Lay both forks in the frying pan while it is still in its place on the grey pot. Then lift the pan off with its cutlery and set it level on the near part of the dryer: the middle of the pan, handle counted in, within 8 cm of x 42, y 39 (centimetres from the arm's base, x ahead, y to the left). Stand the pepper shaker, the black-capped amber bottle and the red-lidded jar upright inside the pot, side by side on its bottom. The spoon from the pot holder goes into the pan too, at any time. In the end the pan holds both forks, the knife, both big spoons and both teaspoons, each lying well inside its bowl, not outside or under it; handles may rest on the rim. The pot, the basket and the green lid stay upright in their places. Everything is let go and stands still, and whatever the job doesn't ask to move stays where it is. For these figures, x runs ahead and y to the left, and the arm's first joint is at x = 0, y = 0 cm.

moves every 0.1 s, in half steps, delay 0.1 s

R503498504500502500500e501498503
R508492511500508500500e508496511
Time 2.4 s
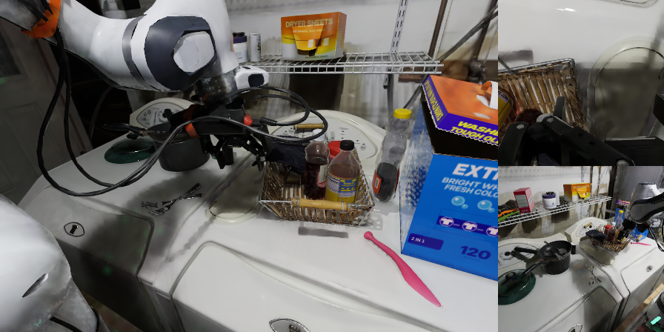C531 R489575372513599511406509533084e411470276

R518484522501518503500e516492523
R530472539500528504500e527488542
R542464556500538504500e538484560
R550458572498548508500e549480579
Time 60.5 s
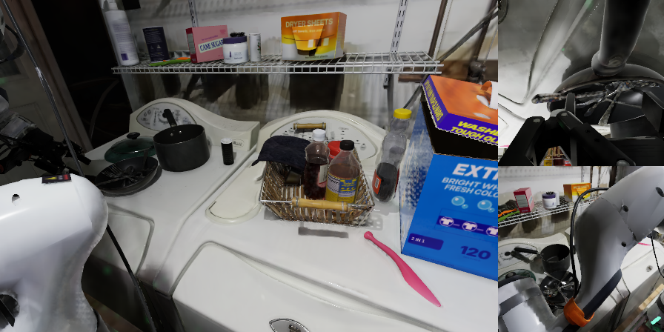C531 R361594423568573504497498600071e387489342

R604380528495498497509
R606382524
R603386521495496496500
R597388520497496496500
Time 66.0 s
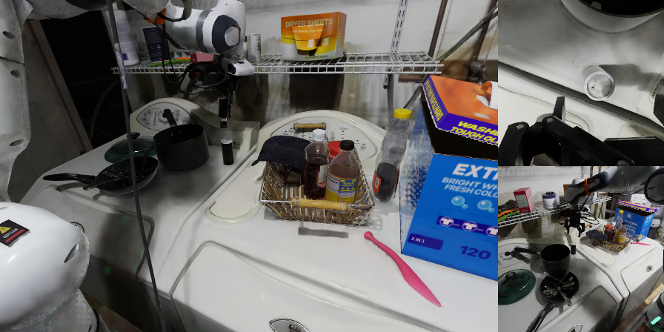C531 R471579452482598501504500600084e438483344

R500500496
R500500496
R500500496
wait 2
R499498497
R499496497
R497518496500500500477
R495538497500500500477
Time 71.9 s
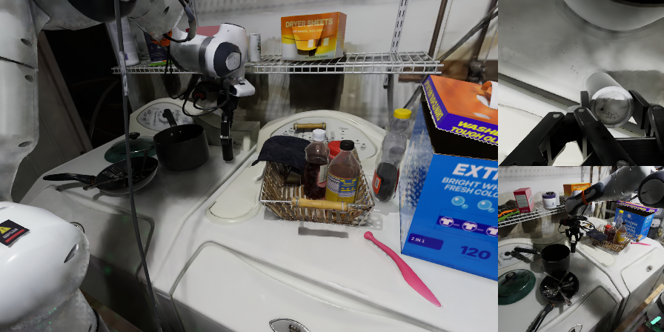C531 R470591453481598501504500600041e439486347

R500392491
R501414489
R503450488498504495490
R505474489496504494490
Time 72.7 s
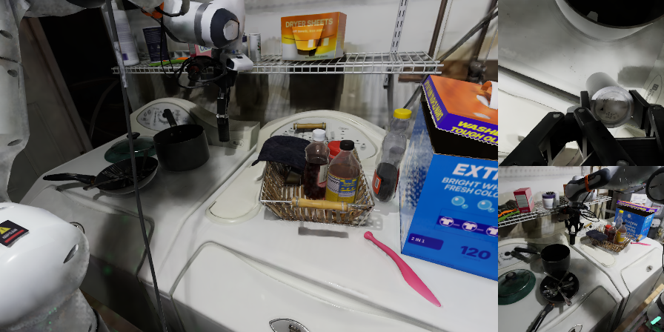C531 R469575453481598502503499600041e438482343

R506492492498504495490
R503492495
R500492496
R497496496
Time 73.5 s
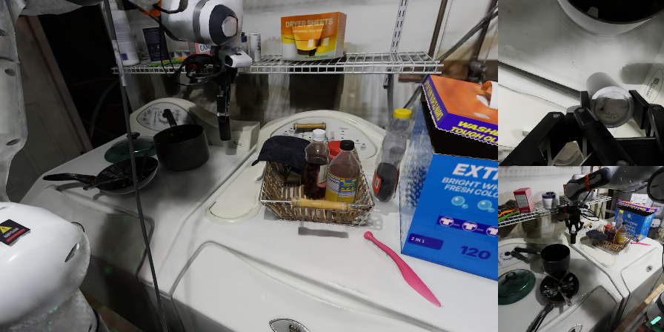C531 R470574452483599501505500600041e437482342

R500504496
hold
hold
hold
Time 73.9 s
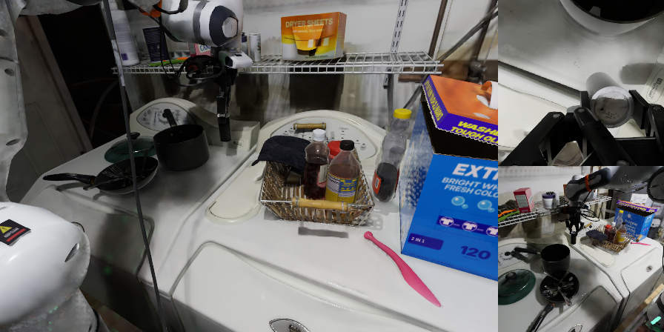C531 R470574452483599501505500600041e437482342

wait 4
R500502504
R489490504500492500490
R478478505500486500490
R455462505500472500490
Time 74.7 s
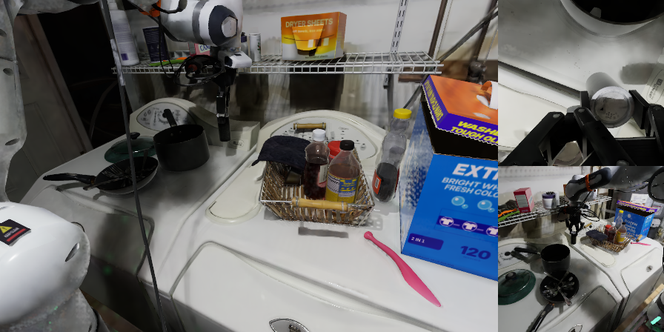C531 R469574452483599501504500600041e437481342

R437446503500460500490
R422442500497454501490
R416440500497450501490
R436454500497460501490
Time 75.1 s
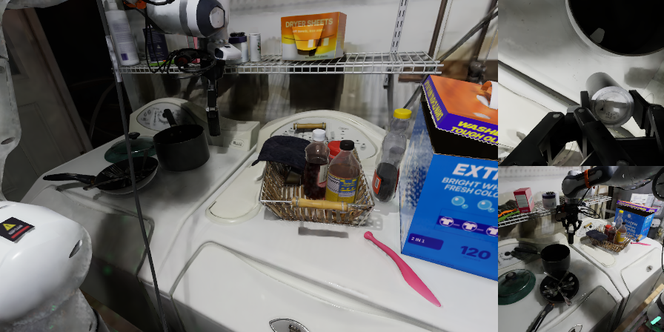C531 R460568452483599499486499599041e434480340

R435462502497460501490
R433468501497458501490
R444476502497464501490
R434478504496462500490
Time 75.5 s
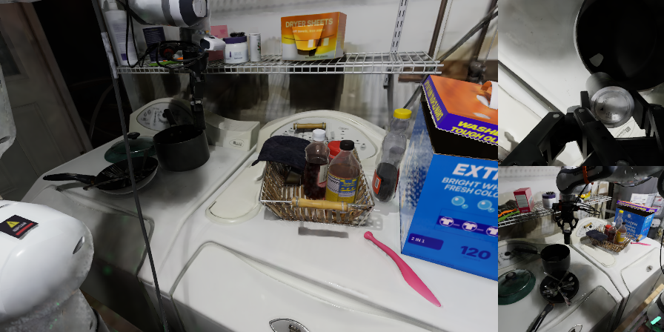C531 R448562452484599496467499594041e431478339

R428478503496458500490
R438480504496464500490
R431486505497462501490
R428492503497458501490
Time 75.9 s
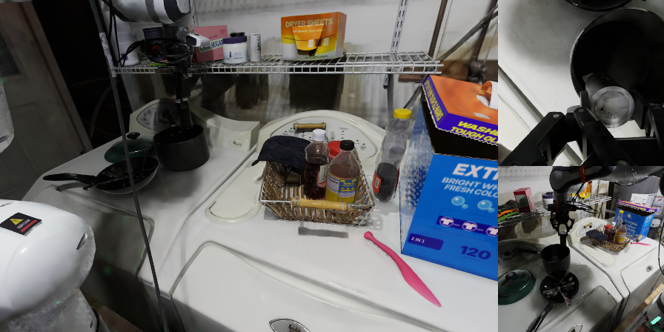C531 R437560452485599493451499587041e429478339

R445494503497466501490
R443510504496470500490
R440526505496470500490
R446532505496474500490
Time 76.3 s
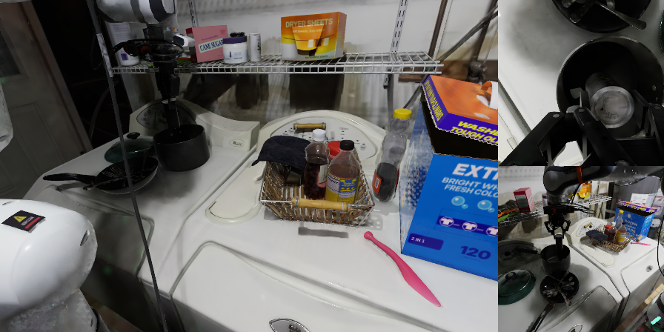C531 R425560452487599490436499577041e426478340

R458556504497480501490
R475576506497486501490
R491594509499492502490
R500604509
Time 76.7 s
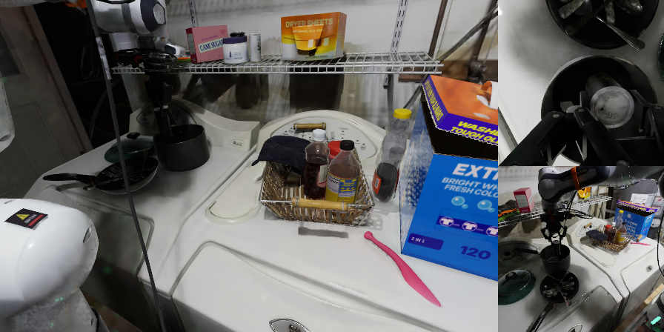C531 R419567452488599488430500572041e425479341

R502604510
R502604510
R502602510
R504584511
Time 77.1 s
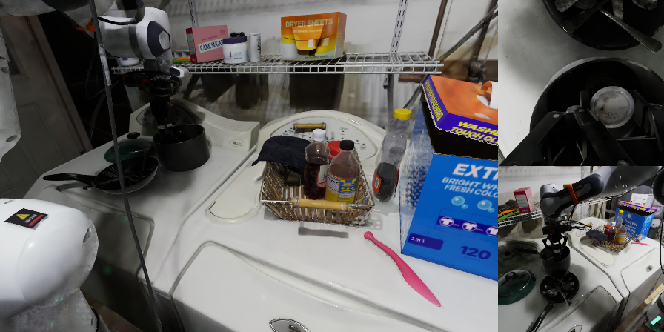C531 R419583452488598487430501571041e425482345

R504572511
R504560511
R504548511
R504540511
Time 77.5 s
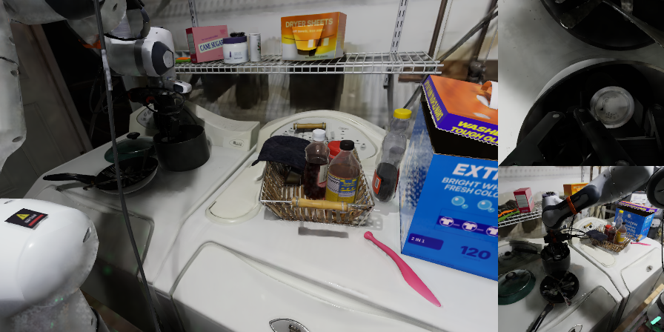C531 R419593451488598487430501571041e426484348

R504526511
R503516512
R503510512
R503510512
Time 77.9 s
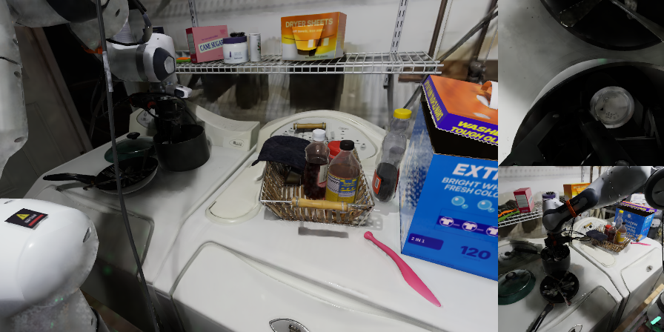C531 R419596451488598487430501571041e426485349

R503510512502496501514
R503510512502496501511
R503510512502498501511
R502508510500498500506
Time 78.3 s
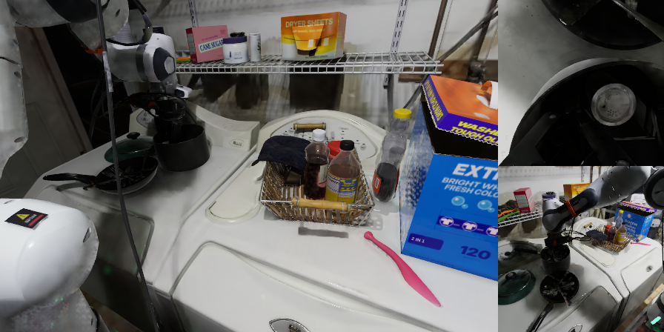C531 R419597452488598488429500571048e426485349

R501504507
R501498507
R500494504
R501494503
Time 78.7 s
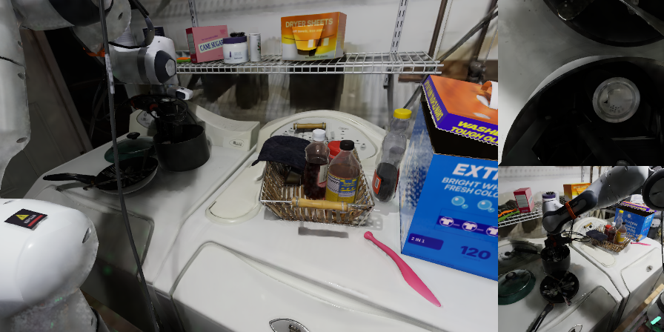C531 R419598453488599488429500570052e426485350

R501496498
R500498496
R498500495
R498480495
R498458495
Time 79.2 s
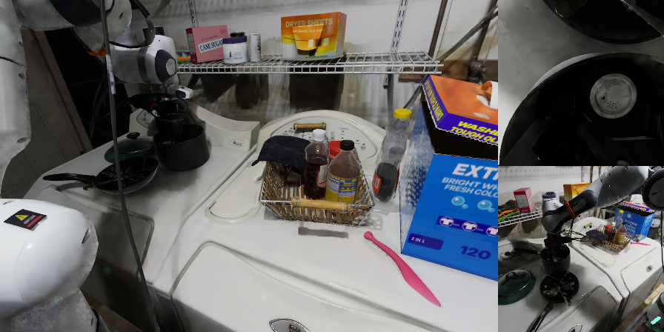C531 R420597453488599488429500570052e426486350

R499422497
R500392496
R502390492500502500533
R501400489500502500533
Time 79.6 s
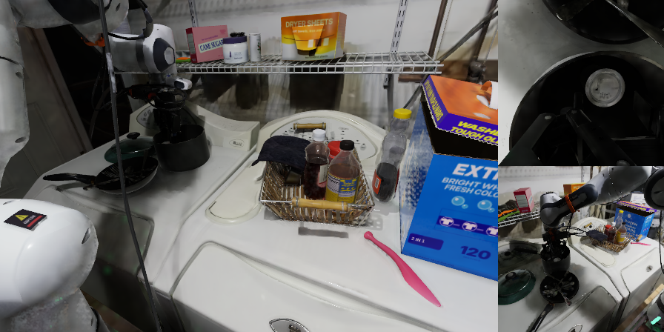C531 R420586454488598487428500569053e426484348

R499436488500502500531
R497468488500504500521
R496490489499504502512
R496498489
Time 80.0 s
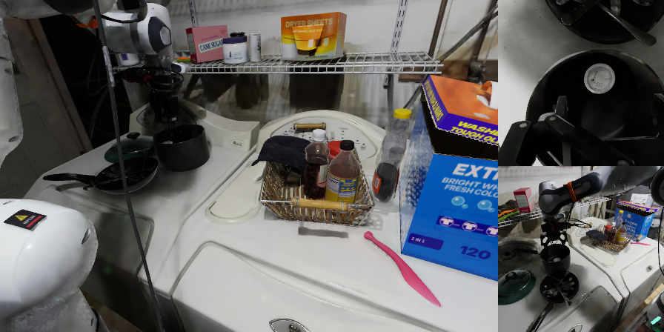C531 R420578454488599488428500569084e426482345

R496498489
R495498491
R495498491
R495498493
R495498493
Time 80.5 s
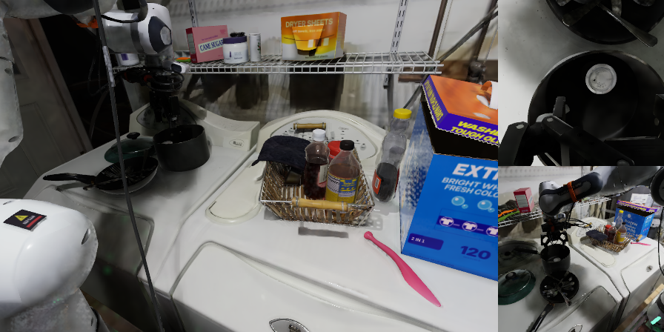C531 R420578454488598487428500570084e426482345

R495498493
R496498494
R498498495
R499498497
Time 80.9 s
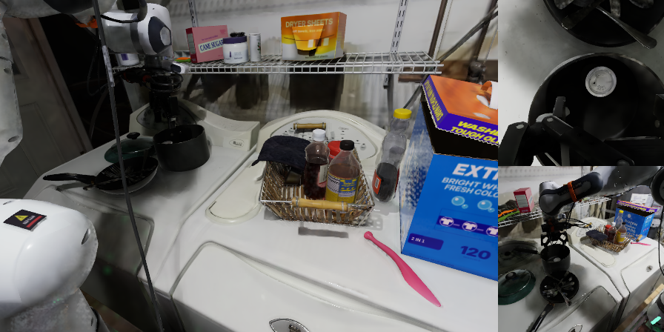C531 R419578453487598487429500570084e426482345

hold
hold
hold
hold
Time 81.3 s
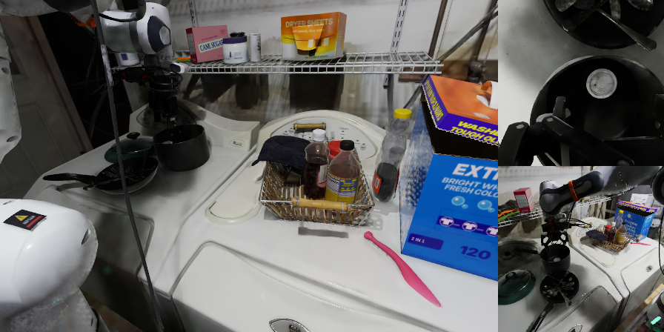C531 R419578452487598487429500571084e427481344

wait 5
R522498506e505502503
R583492513504504497500e521504501
R673482518506510496500e546506502
R774468511510514494500e574510498
R731472509509510495500e562510501
R782466486508512493500e575514496
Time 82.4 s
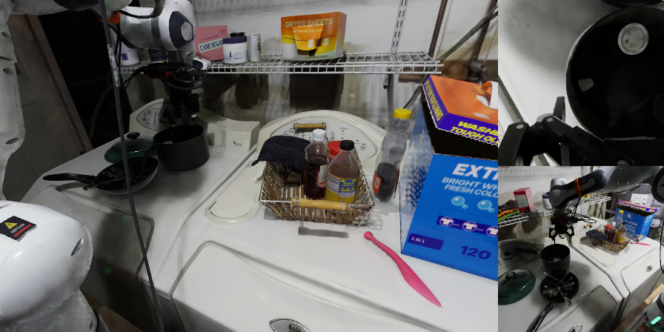C531 R443576453487599491435498576084e432481343

R824462453508514488500e587518490
R747470461505508489500e568518497
R794466423503512488500e583522489
R692480446500506491500e557522501
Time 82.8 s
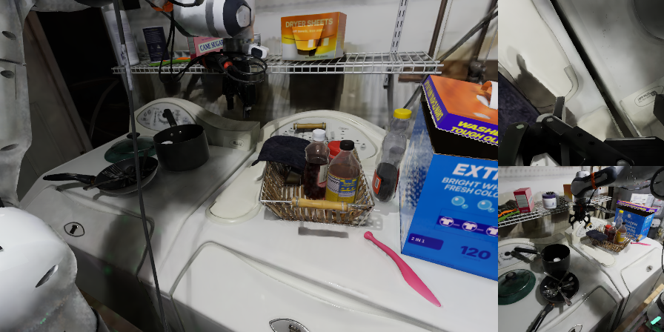C531 R492569444490600500444495583084e445482339

R740474406499508488500e571524490
R771468366497510488500e581526479
R713474389495506491500e566524487
R712472368495508491500e567526481
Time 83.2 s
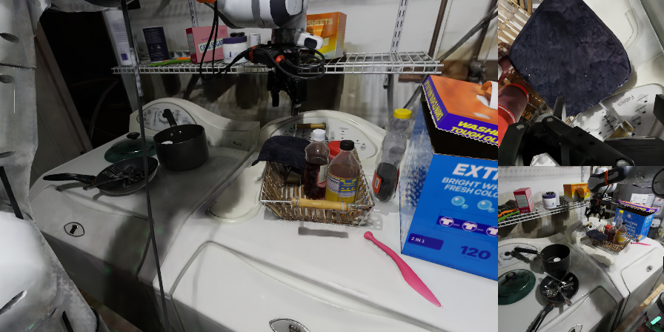C531 R524565430495600503450495586084e453483335

R677476376493506492500e560524482
R636480401493504492500e547522489
R584488440491500496500e534520499
R540496477492496498500
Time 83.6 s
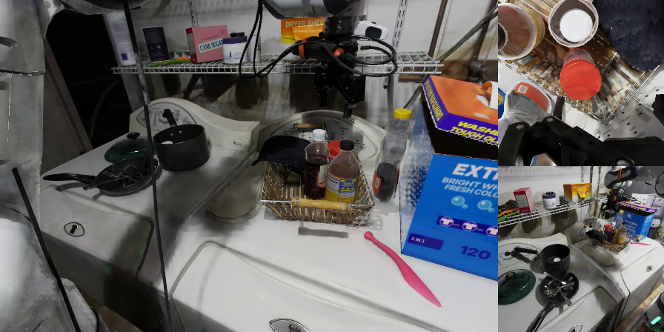C531 R550561411499600504456496590084e460484330

R513502500492494498500
R505502507492492498500
R507502503492494498500
R510502503492494498500
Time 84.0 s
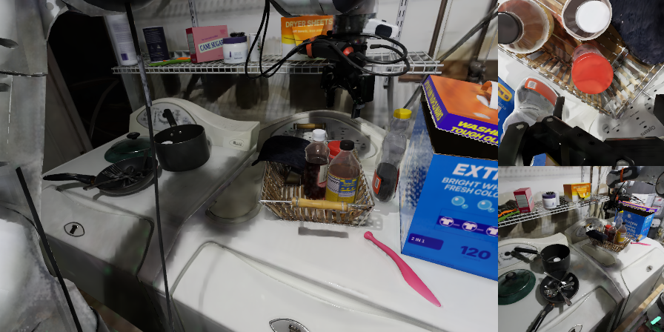C531 R552561409499600503456497590084e461484329

R510502503494496499500
R510500503
R506500501
R504498500
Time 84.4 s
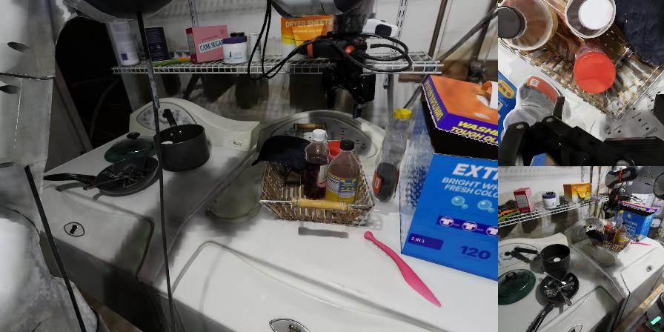C531 R553561410500600500455500589084e462486331

hold
hold
hold
hold
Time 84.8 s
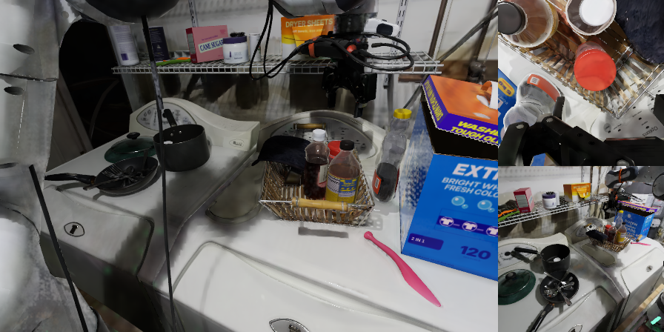C531 R554561410500600500454500589084e463486331

R497500496
R497500496
R497500496
R497500496
R497500496
R497520496500500500495
R495540496500500500495
R495568496
R499590497
R503596499
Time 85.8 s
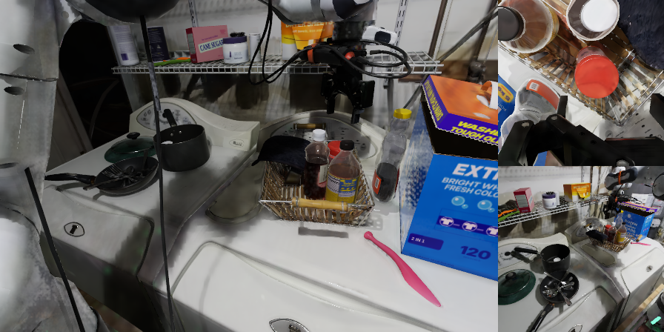C531 R553566409498600499454500589079e463486331

R503590499
R504576500
R504562500
R506544501
